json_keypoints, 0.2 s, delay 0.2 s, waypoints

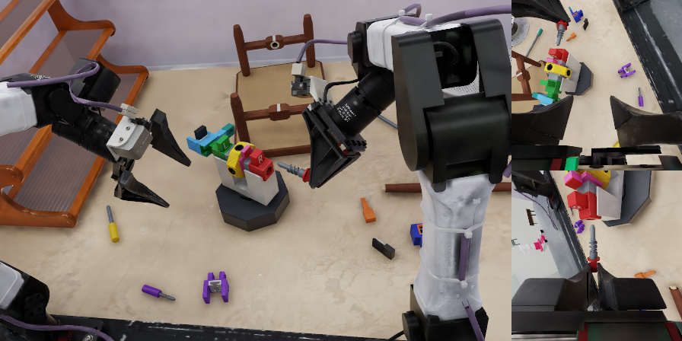R 247 -132 133, -26 72 -64, 64 -37 -67, 11. L 224 97 152, -12 -83 -55, -93 29 -23, 77. Camera -250 -196 701, 65 21 -73, 14 -98 -16
{"right": {"points": [278.7, -218.6, 210.4, 237.2, -126.3, 144.0, 257.3, -137.8, 122.8]}, "left": {"points": [238.2, 196.0, 218.1, 178.8, 110.7, 141.0, 268.6, 82.7, 163.4]}}

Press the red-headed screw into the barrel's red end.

{"right": {"points": [268.0, -212.1, 199.3, 230.0, -122.0, 129.1, 243.0, -129.2, 115.7]}, "left": {"points": [238.5, 195.7, 217.9, 178.2, 110.5, 141.3, 268.4, 82.2, 163.3]}}
